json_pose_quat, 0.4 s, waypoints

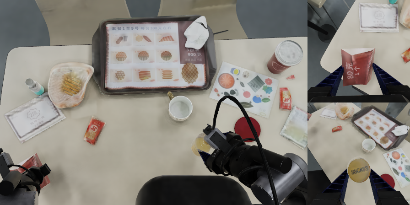R 257 -129 168, 40 50 -77, 76 -64 -1, 54. L 172 417 69, 32 21 -92, 55 -83 0, 86. Camera 138 24 1134, 25 0 -97, -1 -100 0
{"right": {"position": [0.257, -0.129, 0.168], "rotation": [0.149, -0.854, -0.394, -0.305], "gripper": 0.054}, "left": {"position": [0.172, 0.417, 0.069], "rotation": [0.056, -0.939, -0.284, -0.188], "gripper": 0.086}}

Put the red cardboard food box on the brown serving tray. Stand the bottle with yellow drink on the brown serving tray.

{"right": {"position": [0.408, -0.092, 0.198], "rotation": [0.110, -0.890, -0.297, -0.328], "gripper": 0.044}, "left": {"position": [0.288, 0.331, 0.110], "rotation": [0.036, -0.965, -0.167, -0.200], "gripper": 0.075}}
